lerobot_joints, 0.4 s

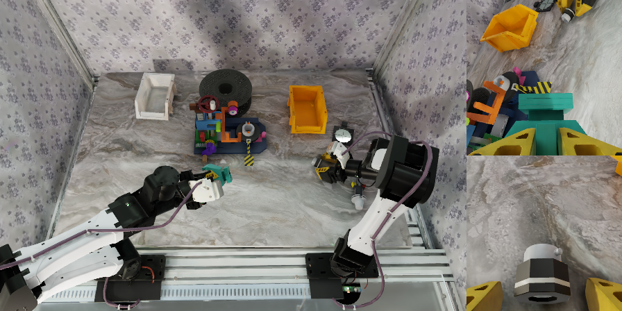R joints -24 110 46 -17 -60 -80, 328 -297 17, 43 75 -51, 87 -50 0, 50. L joints -53 49 29 -5 3 38, 192 53 190, 52 -74 -43, -80 -26 -53, 10. Camera -161 -6 947, 49 1 -87, -1 -100 -1
{"right_j1.pos": -24.3, "right_j2.pos": 109.7, "right_j3.pos": 45.8, "right_j4.pos": -17.0, "right_j5.pos": -59.8, "right_j6.pos": -80.1, "right_grip.pos": 53, "left_j1.pos": -52.5, "left_j2.pos": 49.0, "left_j3.pos": 29.2, "left_j4.pos": -5.1, "left_j5.pos": 3.5, "left_j6.pos": 37.9, "left_grip.pos": 11}

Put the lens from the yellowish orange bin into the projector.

{"right_j1.pos": -24.3, "right_j2.pos": 109.7, "right_j3.pos": 45.7, "right_j4.pos": -17.0, "right_j5.pos": -59.6, "right_j6.pos": -80.1, "right_grip.pos": 37, "left_j1.pos": -52.5, "left_j2.pos": 49.0, "left_j3.pos": 29.2, "left_j4.pos": -5.1, "left_j5.pos": 3.5, "left_j6.pos": 37.9, "left_grip.pos": 0}
